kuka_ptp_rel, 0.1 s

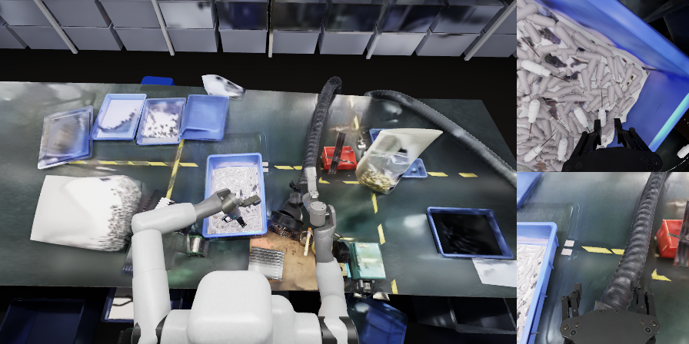R joints 14 17 -5 -104 23 62 -5, 572 -229 220, 81 11 -58, 14 -99 0, 72. L joints -85 20 117 -77 -106 54 4, 411 48 61, -4 -18 -98, -77 -62 14, 20. Camera 79 -34 1234, 47 0 -88, 2 -100 0

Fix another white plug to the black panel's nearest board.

L: PTP_REL {A1 0.29, A2 0.47, A3 0.14, A4 -0.53, A5 0.93, A6 -1.10, A7 -0.25}
L: GRIP(21.0)
